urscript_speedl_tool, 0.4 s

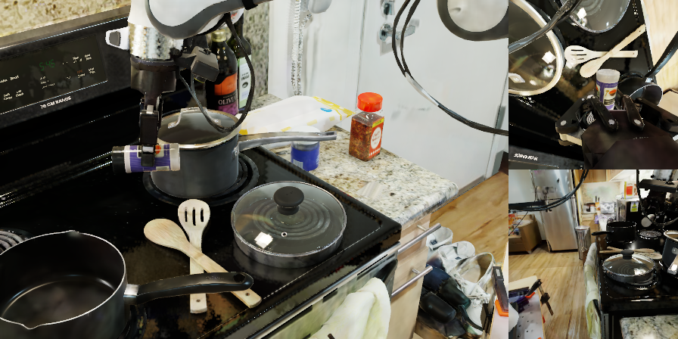R -174 591 999, -10 97 -21, 9 -20 -98, 45. Camera 821, 0 53 85, 100 -1 0

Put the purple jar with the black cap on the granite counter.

speedl(in_tool([0.126, -0.053, -0.046, 0.06, -0.01, 0.08]), a=5)
rq_move(240)
